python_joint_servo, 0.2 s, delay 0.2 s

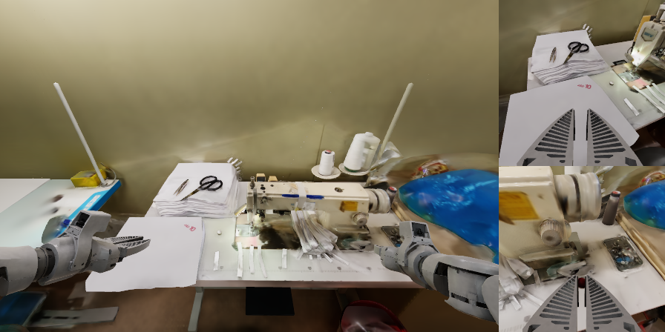R joints -72 -11 26 -142 39 -77 -20, 465 -399 84, 69 -16 -70, -23 -97 0, 12. L joints 87 35 -40 -140 -33 63 -30, 443 349 153, 70 -27 -67, -36 -93 0, 21. Base. Camera 52 24 664, 85 1 -53, 0 -100 -1
right.servo_j([-1.260, -0.186, 0.449, -2.477, 0.683, -1.351, -0.347])
right.gripper.move(0.012)
left.servo_j([1.519, 0.619, -0.706, -2.449, -0.575, 1.095, -0.517])
left.gripper.move(0.021)
base.move(0.000, 0.000, 0.000)

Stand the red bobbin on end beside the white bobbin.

right.servo_j([-1.334, -0.201, 0.201, -2.575, 0.720, -1.296, -0.501])
right.gripper.move(0.008)
left.gripper.move(0.023)
